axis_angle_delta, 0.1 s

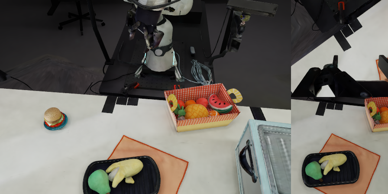R 308 -61 339, -17 -27 -95, 55 77 -32, 70. Camera 1005 44 762, -72 -8 -69, -12 99 0

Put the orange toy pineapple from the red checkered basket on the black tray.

position: 0.5 3.3 -1.7; rotation: -0.20 -0.58 -0.79 5.1; gripper: 7.0
